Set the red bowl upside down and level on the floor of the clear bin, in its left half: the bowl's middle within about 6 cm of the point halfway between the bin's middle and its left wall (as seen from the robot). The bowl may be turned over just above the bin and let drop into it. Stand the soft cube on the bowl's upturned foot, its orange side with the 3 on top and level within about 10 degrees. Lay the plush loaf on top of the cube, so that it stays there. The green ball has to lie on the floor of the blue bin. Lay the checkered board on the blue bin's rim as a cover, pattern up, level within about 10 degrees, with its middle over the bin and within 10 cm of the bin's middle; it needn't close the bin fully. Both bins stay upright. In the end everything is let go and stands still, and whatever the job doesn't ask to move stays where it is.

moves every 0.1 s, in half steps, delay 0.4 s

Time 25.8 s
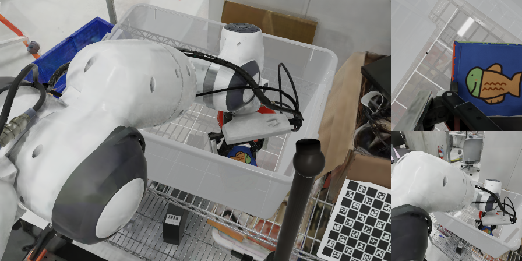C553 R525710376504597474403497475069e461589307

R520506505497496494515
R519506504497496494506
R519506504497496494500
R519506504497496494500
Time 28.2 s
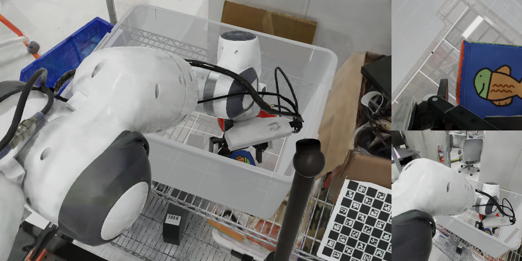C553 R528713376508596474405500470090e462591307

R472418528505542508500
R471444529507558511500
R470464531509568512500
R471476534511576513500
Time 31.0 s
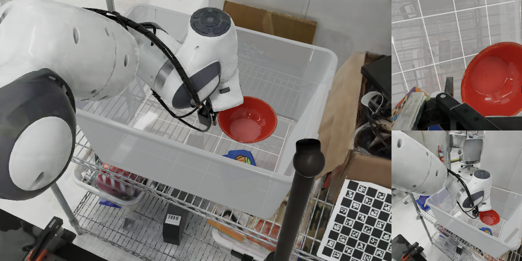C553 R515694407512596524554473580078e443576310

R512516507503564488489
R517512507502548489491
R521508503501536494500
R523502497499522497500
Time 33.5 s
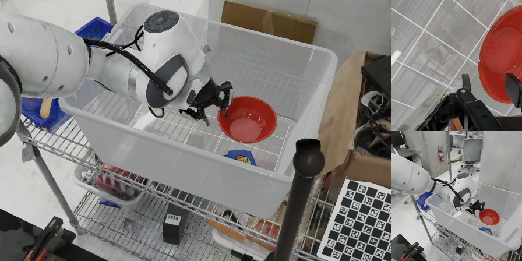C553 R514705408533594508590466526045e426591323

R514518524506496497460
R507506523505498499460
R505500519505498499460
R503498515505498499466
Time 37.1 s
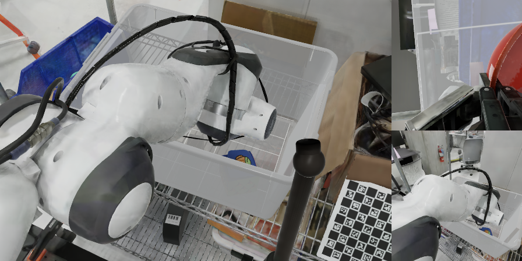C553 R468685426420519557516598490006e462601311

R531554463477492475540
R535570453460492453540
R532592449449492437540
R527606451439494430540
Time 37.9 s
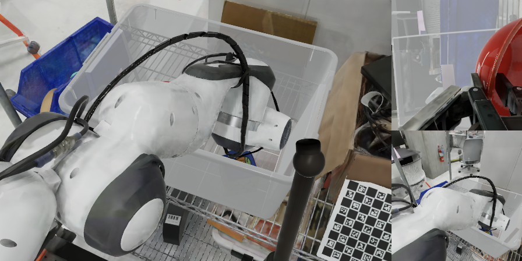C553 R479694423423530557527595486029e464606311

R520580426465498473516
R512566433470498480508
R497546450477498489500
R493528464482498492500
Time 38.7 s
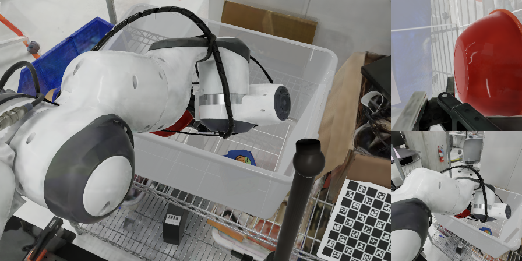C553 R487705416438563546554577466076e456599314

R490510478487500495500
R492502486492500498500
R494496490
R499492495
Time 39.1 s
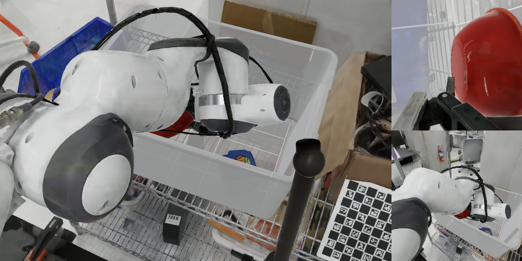C553 R487707414438565544555576465076e456598314

R502494497
R504496498
hold
hold
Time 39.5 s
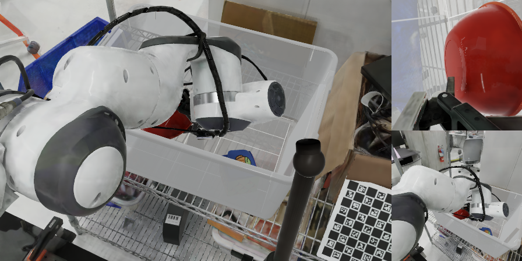C553 R486708413439568541557573462076e454597315

hold
hold
R491508504500500500508
R482516508500500500508
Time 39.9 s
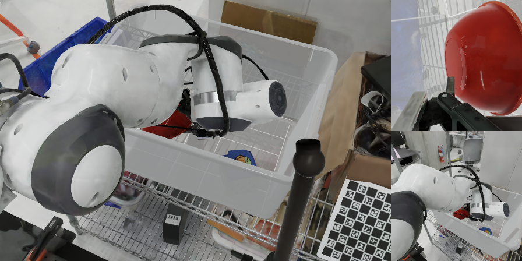C553 R486707412439568541557573461076e454596315

R474524508500500500512
R471530511500500500505
R474534513500500500505
R477538515
R498532508
R514526499
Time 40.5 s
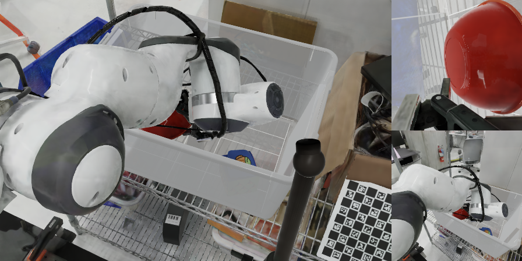C553 R484709412439568540556573461087e454596315

R530512492
R542502488
R544484484
R541468485505496499500
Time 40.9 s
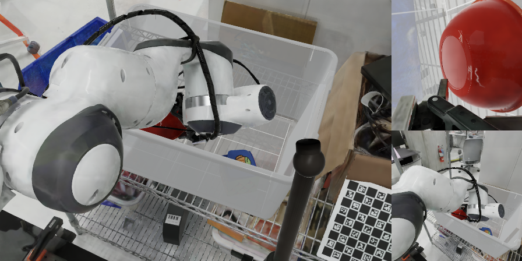C553 R481712412439568540556573460089e453597316

R525468489504494500500
R512474495504494500500
R500486500503494502500
R494494499503494502500
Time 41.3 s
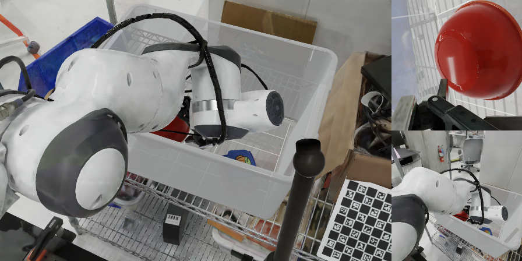C553 R487712409440569541555572459089e455597315

R492498498503492502500
R492498498502494501500
R497500498
hold
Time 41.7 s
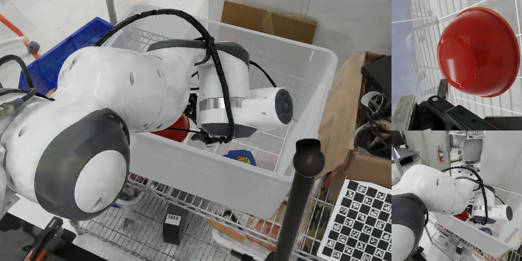C553 R490708409441569542556572459089e456596314

hold
hold
hold
R501502503
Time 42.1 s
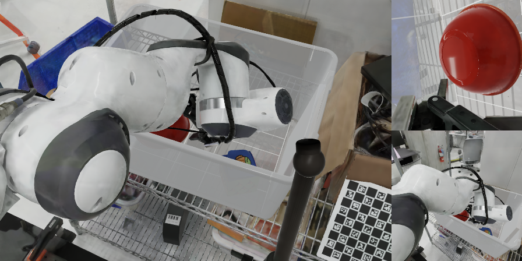C553 R489708408440568541556573461089e456596314

R500502504
R500502504
R501502503
R502504501
R502504501
R502504501
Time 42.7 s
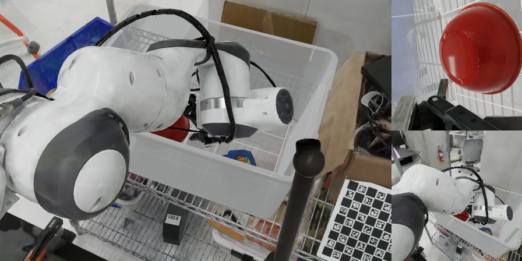C553 R489708408439568541556573461089e456596314

R502504501
R502502501
hold
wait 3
R512464491488484486500
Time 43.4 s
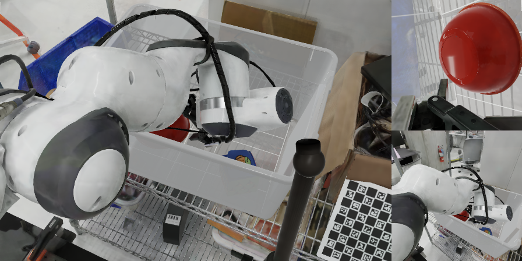C553 R489708408439568541557573462089e455596314

R526428480476468470500
R543406467465456456500
R549392459462452450500
R563404444460452449500
R575422428460452449500
R587444414460452449500
R597458406459452451500
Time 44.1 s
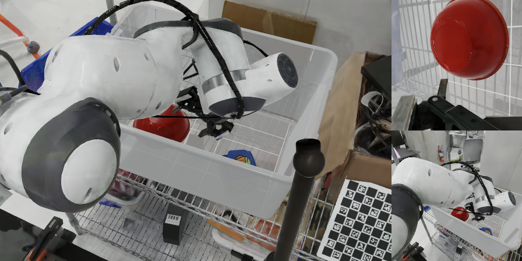C553 R494701404446581522573558465089e453594315

R595474410461448452500
R590488414461446452500
R577516429460446453500
R565542441462446454500
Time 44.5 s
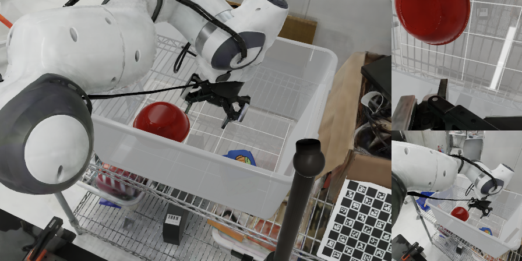C553 R506689394470595491594527477089e447591317

R549564457468452460500
R537572464472456465500
R525560473479466476500
R520544477486474485500
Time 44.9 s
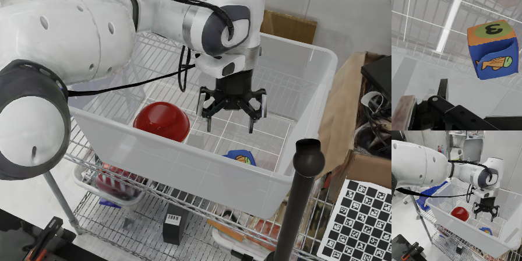C553 R520686382501594466600499499089e441592319

R515522483492484493500
R514506485498490499500
R510498487501494503500
R507496488502494504500
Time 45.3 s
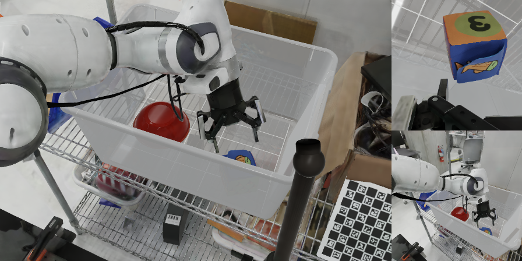C553 R525696379526586455596481520089e433597324

R502500489501494505500
R499502490501494505500
R496500491501496505500
R493498491
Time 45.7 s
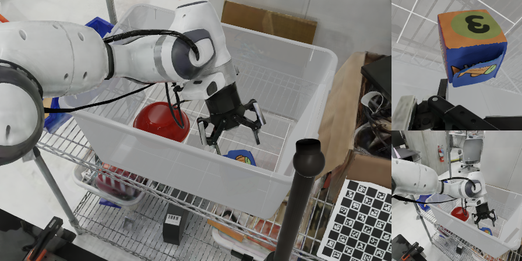C553 R526698378531583454595478524089e431599325

R491496495
R491496499
R492498502
R495500501
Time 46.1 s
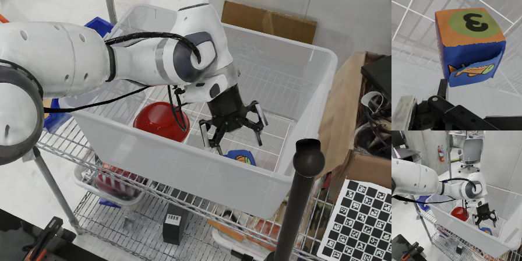C553 R528699377531583454594479526089e431599325

hold
hold
R504502500
R504502500
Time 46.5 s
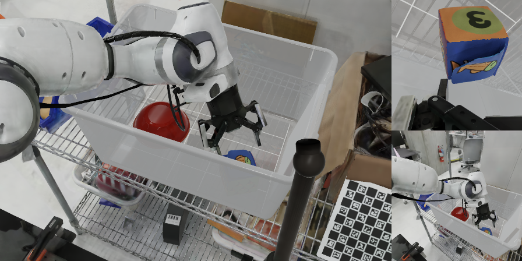C553 R526698377530584455594480526089e430597324

R503502502
R503502502
R503502502
R503502502
R503502502
R495516501501504498500
R487532499501508498500
R491548499501508498500
R500560500499506497500
R512556503500506496500
R521546508502504497500
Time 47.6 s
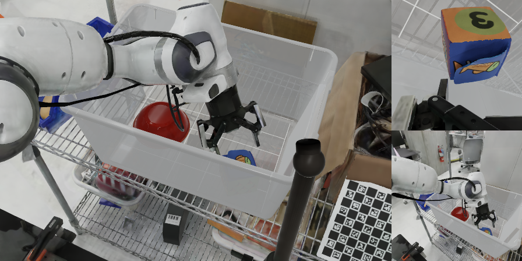C553 R526698376529584455595481526089e430597324

R521540512501504498500
R514538515502504501500
R505532515499504509500
R500526512498504515500
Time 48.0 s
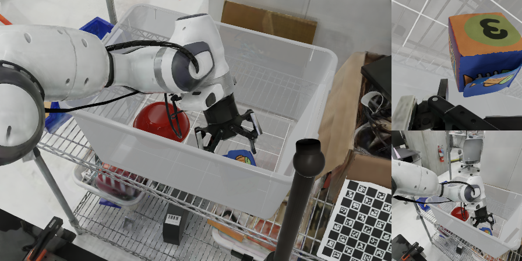C553 R525705375529584454595481525089e431600325

R495520509497504521500
R493516508495504525500
R490516508495502527500
R489518510494502529500
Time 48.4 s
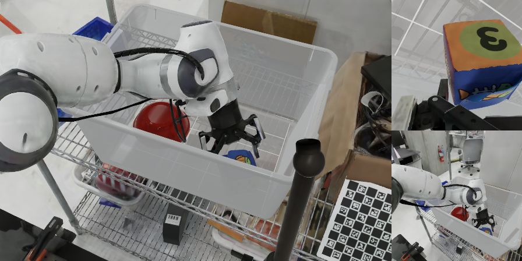C553 R527709376528584454595482524089e434603325

R489520510496500523500
R488522512497500517500
R488522512497500510500
R484520511498500508500
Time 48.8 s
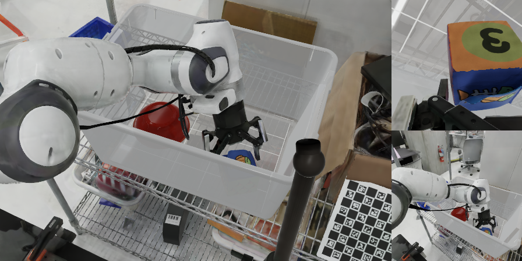C553 R527710375519586452597491523089e440606324

R483518509498500508460
R484518507498500508460
R485516505498500508460
R491512507500500504460
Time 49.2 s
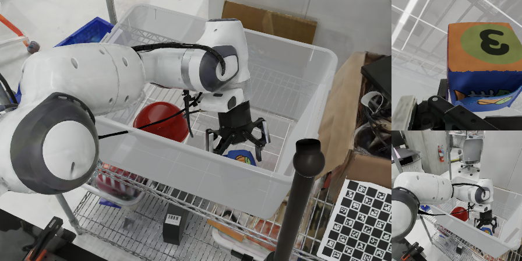C553 R527710375514586451597497523089e445610323

R492510505500500504460
R492510505500500504460
R491480511506496506460
R489448515511494509490
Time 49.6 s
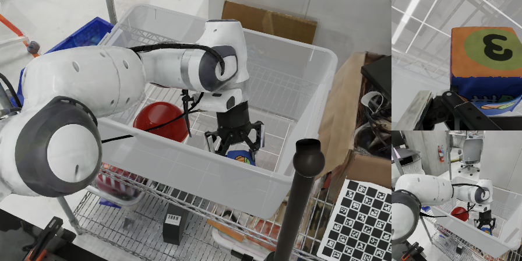C553 R526711376513586450597499523069e445612323

R478418529528490516490
R470394540543486525490
R455382545555482532490
R437380544563480539490
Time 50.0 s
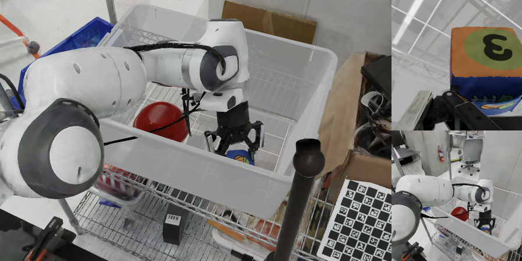C553 R526711377511587451597501524068e446612322

R416400544567478544490
R402420544568478547490
R390448545567476544490
R382470547568476542490
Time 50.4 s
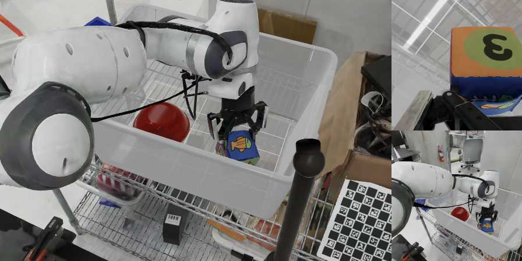C553 R525699386504595470594506533068e445600320

R376488550566476541490
R371500550565478540490
R374508549564478537490
R377514548564478537490
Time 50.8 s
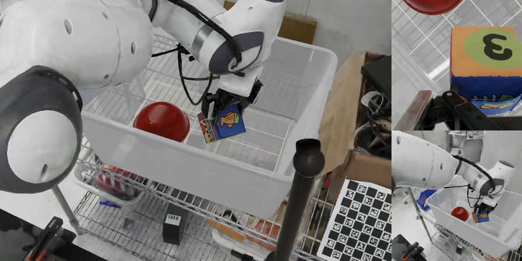C553 R515688397483598504587513547068e447584313

R383522545560478535490
R389528544557480533490
R403534536548482528490
R411538529540484526490
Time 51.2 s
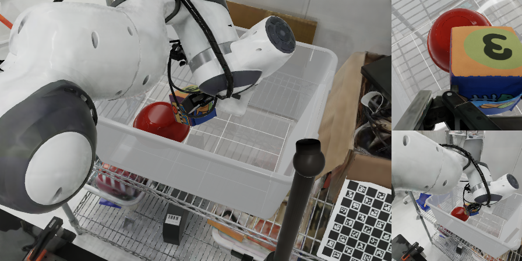C553 R499687408459584534577513563068e451580308

R431534520527488521490
R445526514517490515490
R461516507507494509490
R468510502502496504490
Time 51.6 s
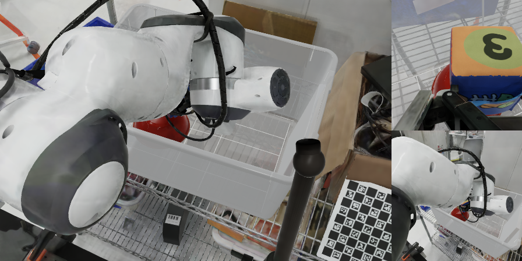C553 R486690416441562553569503573068e458583306

R472508500
R473508495496496502490
R472510493494496503490
R472512493494498503490
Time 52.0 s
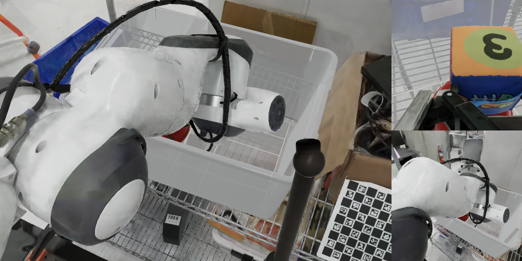C553 R481693419436551557566499575068e461589307

R475514492493498500490
R482512492493498500490
R487510490493500500490
R493506491494500499490
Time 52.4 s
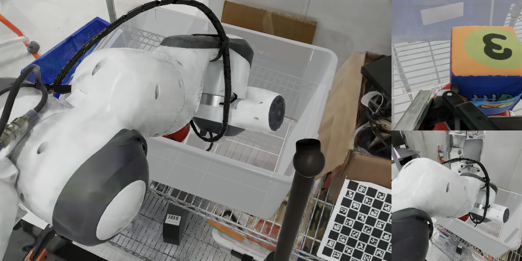C553 R481692420435549557565498576068e461589307

R498502492
R501500494
R503498495
R502498497
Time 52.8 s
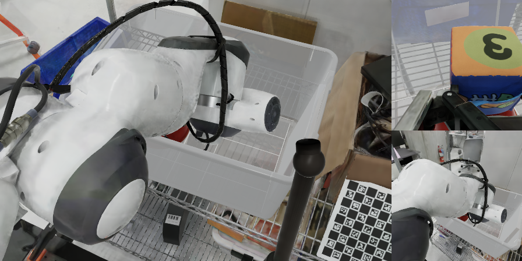C553 R478693420434549557565499576068e461589307

R504496498
R501496498
hold
hold
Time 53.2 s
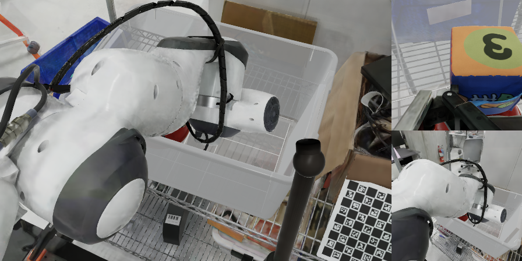C553 R478694419433550556564501577068e461589307

hold
hold
hold
hold
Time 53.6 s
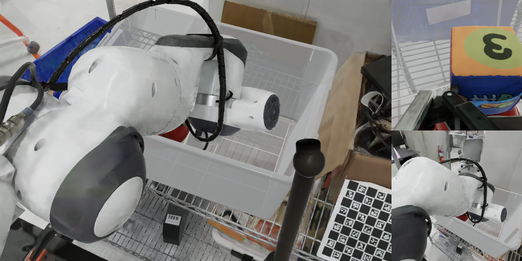C553 R478693419434551556565500576068e461588307

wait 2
R509518496
R516534493
R516544493
R513550498
R508542502
R507532509
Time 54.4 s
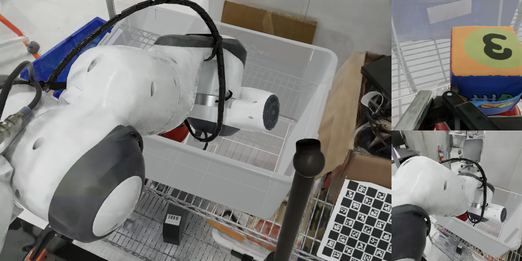C553 R478694418434551555565501576068e461588307

R509520512507498500522
R510514515507498500522
R511512516507498500522
R511510516507498500515
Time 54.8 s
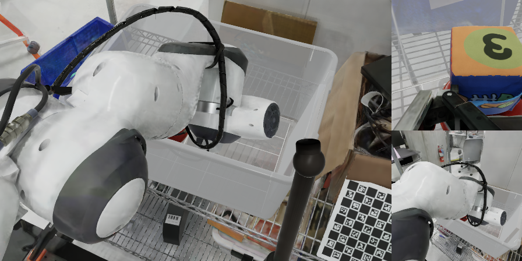C553 R479699416435552555565503576068e461590307

R508512514507498500507
R507512511507498500500
R505512508506498501500
R503508506
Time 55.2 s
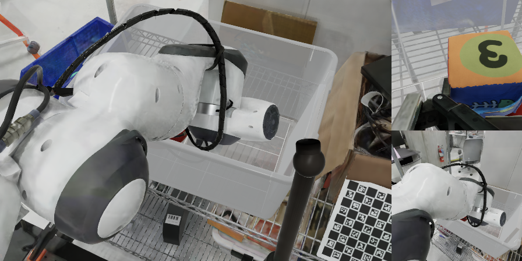C553 R478700416435553554565503576086e461591308

R519492495
R536476482
R548450470
R552426459504498500500
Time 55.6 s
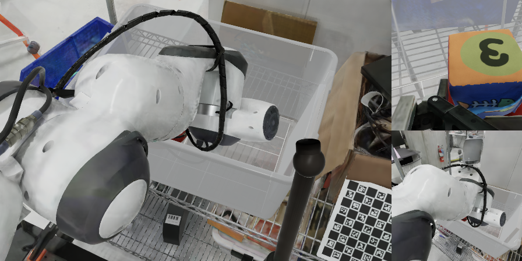C553 R479701416434553554565502576090e462591308

R528390461495496497500
R501364463487494495500
R468348472479494492500
R447344476474494489500
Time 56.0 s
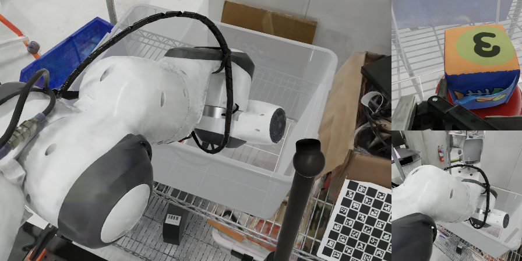C553 R484699414436553555566501575090e462590306

R427356483470496487500
R415372487468496488500
R400398501468498488500
R392418513469498489500
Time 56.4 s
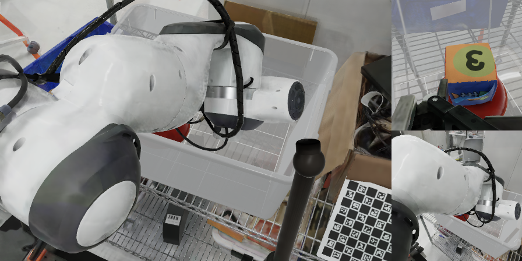C553 R488682411437558552565502576090e459580302

R383442529470500487500
R378458537470500485500
R375474543470500485500
R375480547470500485500
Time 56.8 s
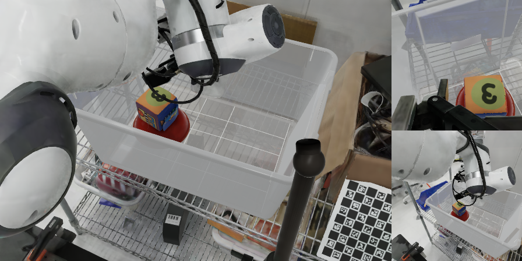C553 R476661413441570540563508578090e448566299

R376490550472500484490
R378500554472500484490
R379510556472500484486
R379520559471500486495
